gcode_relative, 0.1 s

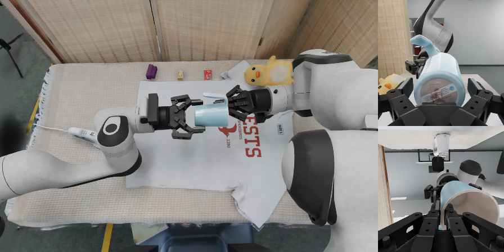R 525 -106 224, -8 100 -1, -100 -8 2, 5. L 488 -49 226, 4 -100 1, -100 -4 -1, 85. Camera 185 -22 842, 40 2 -92, -1 -100 -3

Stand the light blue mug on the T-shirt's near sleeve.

T1 G91 G1 X-0.1 Y-2.6 Z0.0 A0.0 B0.0 C0.0 S0.0
T2 G91 G1 X-0.6 Y3.1 Z-0.1 A0.0 B0.0 C0.0 S85.0
